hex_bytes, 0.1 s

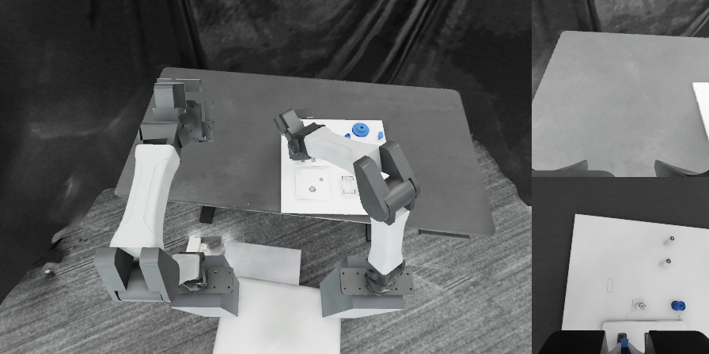R 116 830 519, 16 80 58, 98 -19 -1, 6. L -193 641 476, 2 66 75, 100 1 -3, 74. Camera 871, -1 88 47, 100 1 0

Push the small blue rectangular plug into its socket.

8037FD803800800800FFF800800800800800800002
